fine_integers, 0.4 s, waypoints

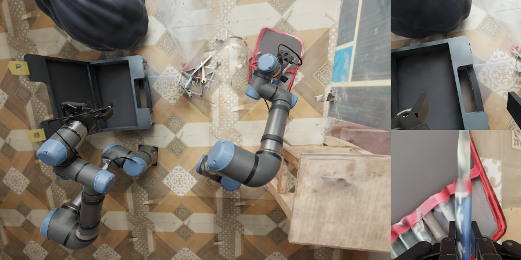R 595 -473 57, -6 -46 -88, -53 -74 42, 19. L 376 347 419, 48 1 -87, 2 -100 -1, 88. Camera 470 -143 1175, -21 9 -97, 10 -99 -12
59485,-47269,5748,25516,-7515,1061,1861,37604,34677,41894,-30306,-231,-7839,8760

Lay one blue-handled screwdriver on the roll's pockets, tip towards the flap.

59482,-47273,5577,25590,-7273,961,26,37604,34676,41896,-30306,-231,-7840,8760
